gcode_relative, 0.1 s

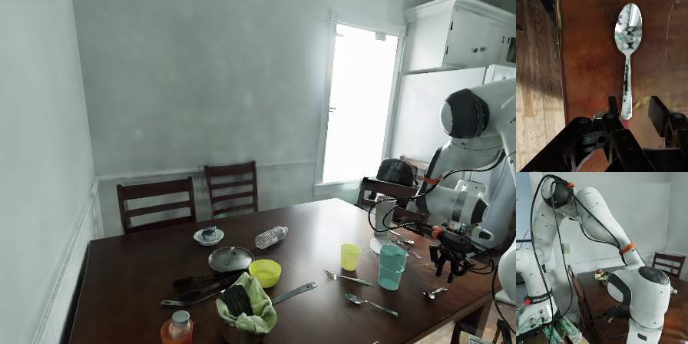R 150 -502 63, 5 12 -99, 89 -45 -1, 36. Camera 190 546 622, 59 -77 -24, -79 -61 3

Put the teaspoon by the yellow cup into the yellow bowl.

G91 G1 X0.0 Y0.0 Z0.0 A0.0 B0.0 C0.0 S36.3
